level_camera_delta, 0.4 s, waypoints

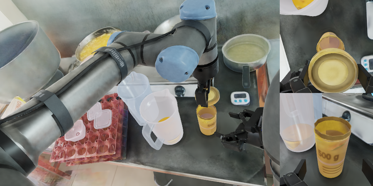R 84 679 359, -66 40 64, 70 0 72, 88. L 47 554 401, -1 100 -3, 38 3 92, 76. Camera 778, -24 74 63, 95 31 0

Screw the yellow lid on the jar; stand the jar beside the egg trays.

R500500500 L500505501502495507484
